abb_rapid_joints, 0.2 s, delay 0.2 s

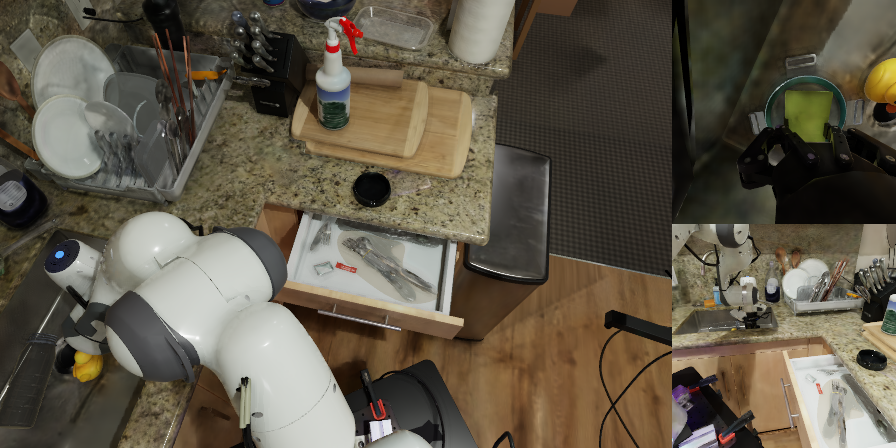R joints 9 47 22 -103 -29 143 53, 539 321 42, -3 -2 -100, 10 99 -2, 57. Camera 48 -5 1073, 47 -18 -87, -38 -92 -1
MoveAbsJ [8.9,47.5,22.4,-103.2,-28.7,143.2,53.3], vmax, fine, tool0;
g_MoveTo 57.3;

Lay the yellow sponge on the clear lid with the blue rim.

MoveAbsJ [8.8,47.2,22.4,-104.0,-29.5,145.8,53.6], vmax, fine, tool0;
g_MoveTo 17.6;
